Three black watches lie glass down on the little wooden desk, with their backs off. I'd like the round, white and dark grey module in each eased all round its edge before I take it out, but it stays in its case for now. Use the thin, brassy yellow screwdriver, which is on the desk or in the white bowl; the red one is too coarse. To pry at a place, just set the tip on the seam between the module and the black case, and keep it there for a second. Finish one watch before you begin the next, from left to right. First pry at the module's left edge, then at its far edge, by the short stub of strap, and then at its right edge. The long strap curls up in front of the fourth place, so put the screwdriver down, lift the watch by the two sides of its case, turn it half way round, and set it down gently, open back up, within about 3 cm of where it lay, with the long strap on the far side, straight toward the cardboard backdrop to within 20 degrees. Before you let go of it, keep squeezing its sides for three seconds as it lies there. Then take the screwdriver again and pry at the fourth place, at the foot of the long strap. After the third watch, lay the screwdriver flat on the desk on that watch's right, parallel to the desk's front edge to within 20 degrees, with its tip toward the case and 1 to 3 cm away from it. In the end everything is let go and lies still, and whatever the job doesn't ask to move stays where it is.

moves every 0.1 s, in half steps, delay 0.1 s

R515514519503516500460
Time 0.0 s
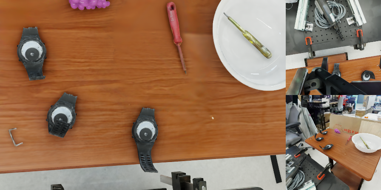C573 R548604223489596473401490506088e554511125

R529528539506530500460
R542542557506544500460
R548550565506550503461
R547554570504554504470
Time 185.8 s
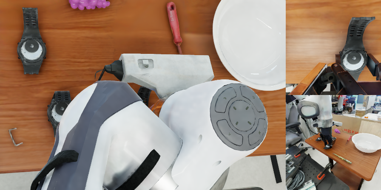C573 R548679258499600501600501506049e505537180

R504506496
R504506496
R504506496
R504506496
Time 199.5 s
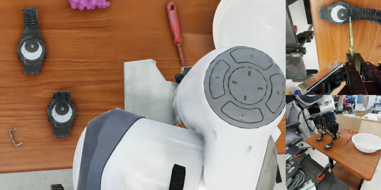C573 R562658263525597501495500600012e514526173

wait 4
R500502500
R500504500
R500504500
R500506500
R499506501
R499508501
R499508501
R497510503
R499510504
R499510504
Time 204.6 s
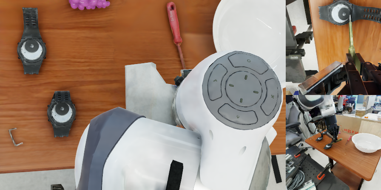C573 R563662263524597501495500600012e515528176

R541464492499502524490
R542478485500504541490
R538494478499506557490
R532502475500508566490
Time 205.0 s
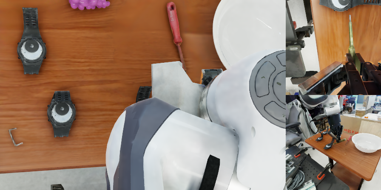C573 R571660262519598501496500600012e520526177

R522506477503508569490
R517508483506506569490
R508514488506506566490
R505522491504506562490
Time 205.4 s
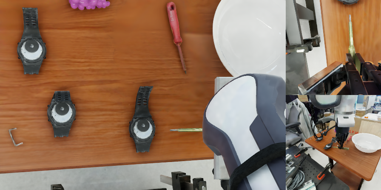C573 R578665257488599500502500600012e537523183

R500512500502502544490
R500518506501500534490
R495522511499500527490
R492526512499500524490
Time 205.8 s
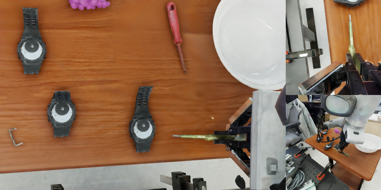C573 R580669254465594502505499600012e545526189

R496522510499500518490
R500516511499500513490
R499508513500500508490
R498504514
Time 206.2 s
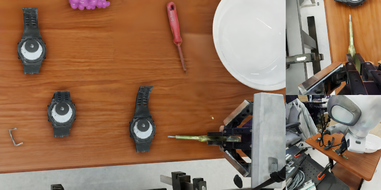C573 R580675253457590502505501600012e547530195

R498500514
R496498513
R499498513
R499492513
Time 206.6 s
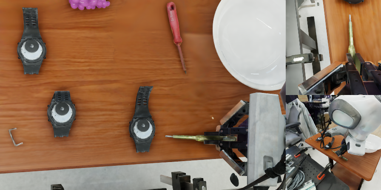C573 R579678254457590502505501600012e547533197

R499490510
R499490510
R499490510
R499490510
R499490507
R499490507
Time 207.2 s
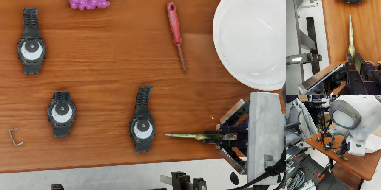C573 R579678254456590502505500600012e547533197

R500490506
R502492504
R501492501
R501494499
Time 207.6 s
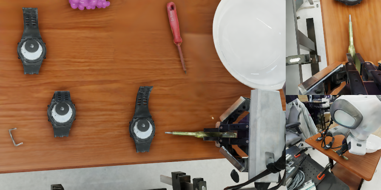C573 R579677255455589502505500600012e547533198

R500496497
R500496497
R500496497
R499496499
R499498499
R497498497
R497498497
R497498497
R497498497
hold
R499500499
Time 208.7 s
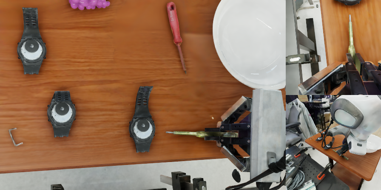C573 R579677256455589502505500600012e547533198

R500504497
R500506497
R500506497
R500506497500500500525
R500504497500500500525
R500478497498500496524
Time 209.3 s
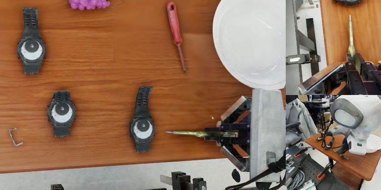C573 R579677256455589502505500600016e547533197

R499450499500500492515
R486414500498500479530
R469384501499502469524
R455372501500504462521
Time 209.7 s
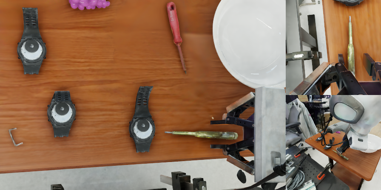C573 R580671255461592500503501600043e545529193

R442372500502504460512
R446396496503506467500
R459418494505506474500
R476452494507508487500
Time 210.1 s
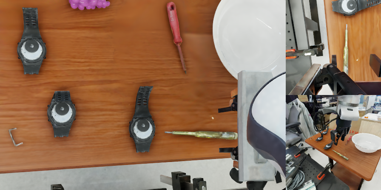C573 R575654256482598497501503600060e545518175

R489474497507508496500
R496488502506506500500
R503494506504506498500
R503496508504504496500
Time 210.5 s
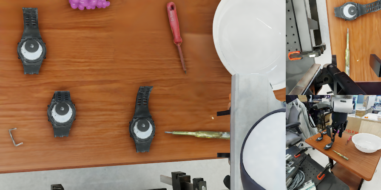C573 R572650254484599499503502600060e552514166

R503498511503504494500
R500498508503504497500
R500498506e506500497
R503498503
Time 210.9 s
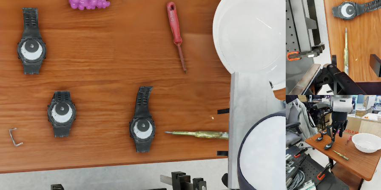C573 R572650255486599500504501600060e552514165

hold
hold
hold
hold
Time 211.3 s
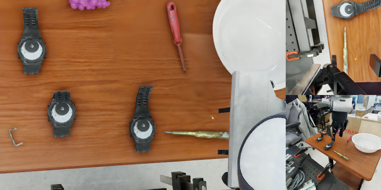C573 R573649256486599501505500600060e553514165

hold
hold
hold
hold
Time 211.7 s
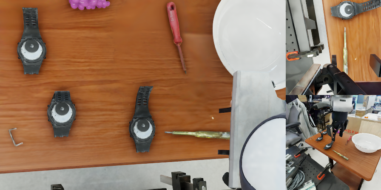C573 R573649256486599501505500600060e553514165

hold
hold
hold
hold
